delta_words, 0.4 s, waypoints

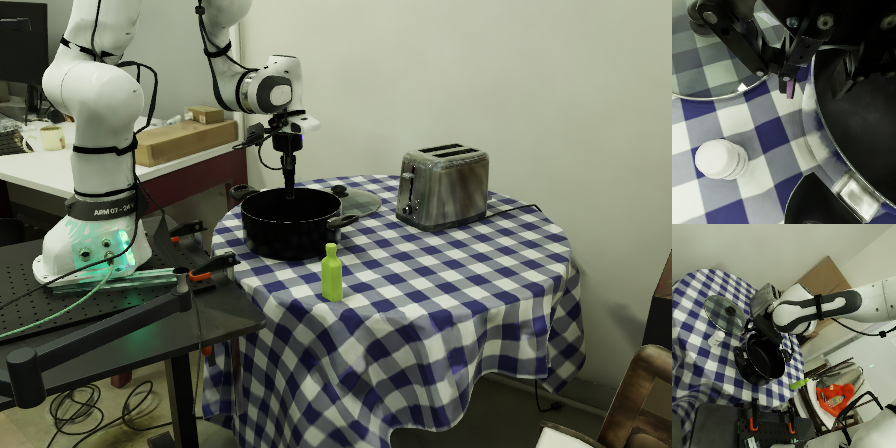R -119 515 1485, 0 100 -1, 11 -1 -99, 40. Camera 609, 0 38 93, 100 0 0

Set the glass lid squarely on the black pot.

R left 1 up 60 tipaway 0 open 38
